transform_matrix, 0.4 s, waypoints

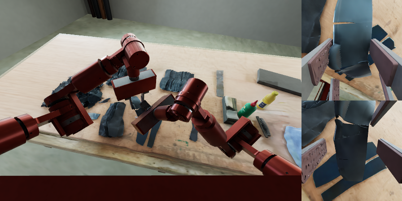R 435 27 126, 52 33 -79, 67 -73 13, 68. L 484 59 128, 4 1 -100, 42 -91 0, 47. Base. Head 0 52. Camera 113 -2 616, 63 0 -78, 0 -100 0
right matrix: 0.536 0.668 0.517 0.435 0.597 -0.732 0.328 0.027 0.597 0.133 -0.791 0.126; gripper: 0.068
left matrix: 0.908 0.417 0.036 0.484 0.417 -0.909 0.013 0.059 0.038 0.003 -0.999 0.128; gripper: 0.047
base: 0.000 0.000 0.000
head: 0.000 0.901

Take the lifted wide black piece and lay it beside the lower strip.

right matrix: 0.536 0.669 0.515 0.442 0.594 -0.732 0.333 0.036 0.600 0.127 -0.790 0.112; gripper: 0.039
left matrix: 0.909 0.416 0.036 0.483 0.416 -0.909 0.014 0.059 0.038 0.002 -0.999 0.128; gripper: 0.036
head: 0.000 0.899
